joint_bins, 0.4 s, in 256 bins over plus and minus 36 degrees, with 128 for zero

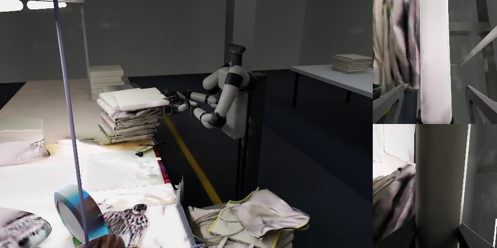R joints 38 34 64 -108 -26 -60 -15, 323 -467 329, 97 25 -1, 1 0 100, 31. L joints -28 6 -85 -103 115 -35 1, 340 -292 329, 56 -83 0, -1 0 100, 71. Camera 938 1686 942, -33 -88 -34, -93 35 0

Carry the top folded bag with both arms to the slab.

125 123 125 123 125 131 125 59 128 121 132 138 130 135 126 154
